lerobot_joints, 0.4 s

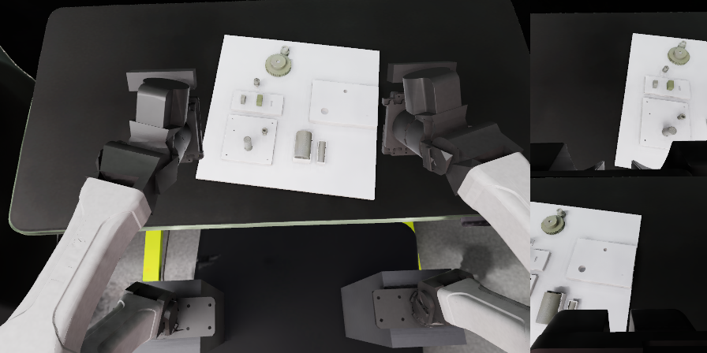R joints 16 70 53 -34 10 12, 294 -185 144, 65 1 -76, 1 -100 -1, 0. L joints -17 66 53 -34 -12 -12, 294 187 160, 70 0 -72, -1 -100 -1, 30. Camera -8 54 786, 35 -1 -94, -4 -100 0
{"right_j1.pos": 16.4, "right_j2.pos": 69.5, "right_j3.pos": 52.9, "right_j4.pos": -33.6, "right_j5.pos": 10.0, "right_j6.pos": 12.4, "right_grip.pos": 0, "left_j1.pos": -17.2, "left_j2.pos": 66.3, "left_j3.pos": 53.3, "left_j4.pos": -34.1, "left_j5.pos": -11.8, "left_j6.pos": -11.8, "left_grip.pos": 40}

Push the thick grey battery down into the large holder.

{"right_j1.pos": 22.9, "right_j2.pos": 87.4, "right_j3.pos": 68.0, "right_j4.pos": -43.2, "right_j5.pos": 11.8, "right_j6.pos": 23.9, "right_grip.pos": 0, "left_j1.pos": -17.2, "left_j2.pos": 66.3, "left_j3.pos": 53.3, "left_j4.pos": -34.1, "left_j5.pos": -11.8, "left_j6.pos": -11.9, "left_grip.pos": 41}
